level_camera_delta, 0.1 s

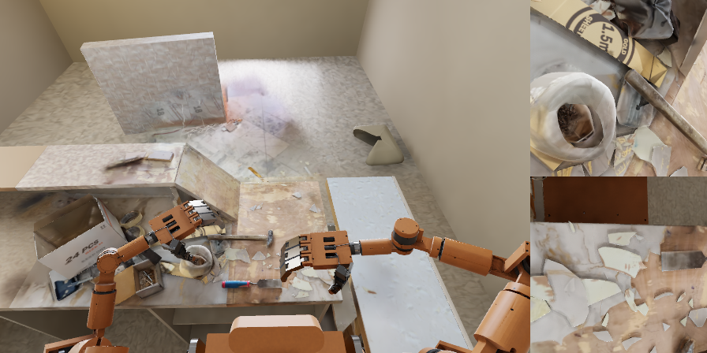R 178 954 367, 25 95 -17, 56 -29 -78, 114, tips -129 -30 147, -227 -163 110, -204 -195 108, -175 -220 96. L -292 964 510, -4 99 -13, 9 14 99, 121, tips -132 38 143, -217 179 106, -192 209 104, -161 233 94. Camera 1129, -1 74 67, 100 2 0

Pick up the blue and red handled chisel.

R500500500t500500500i500500500m500500500r500500500 L514507505494494504500t500500500i500500500m500500500r500500500
